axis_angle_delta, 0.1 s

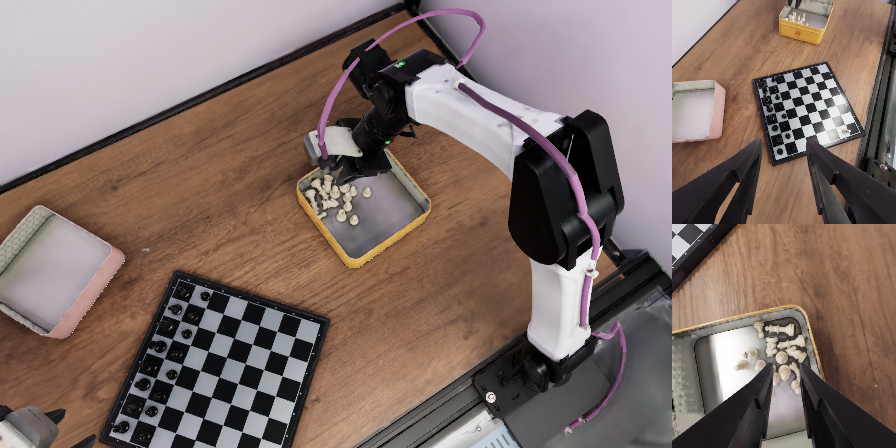R 436 -198 76, 9 50 -86, 99 -16 1, 26. L 258 272 204, 27 -61 -75, -91 -42 1, 44. Camera 152 -9 750, 29 -19 -94, -52 -86 2

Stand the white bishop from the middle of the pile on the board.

right position: -0.4 0.0 0.0; rotation: -0.07 0.98 0.17 1.2; gripper: 2.7
left position: 0.0 0.0 0.0; rotation: -0.18 0.92 -0.35 0.1; gripper: 4.3
